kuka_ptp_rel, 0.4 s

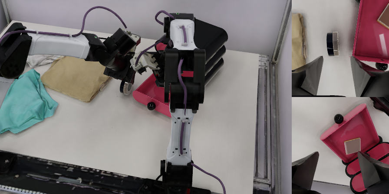R joints 10 96 86 -75 -21 -113, 319 -214 164, -1 37 -93, 82 53 20, 84. L joints -49 122 98 -28 -23 -27, 382 -60 95, 65 -17 -74, -26 -97 0, 55. Camera -659 -363 1048, 70 15 -70, 21 -98 0

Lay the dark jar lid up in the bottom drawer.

R: PTP_REL {A1 -0.01, A2 0.10, A3 -0.01, A4 0.10, A5 0.01, A6 0.26}
L: PTP_REL {A1 -0.03, A2 -0.11, A3 -0.02, A4 -0.03, A5 0.24, A6 0.16}
L: GRIP(54.9)
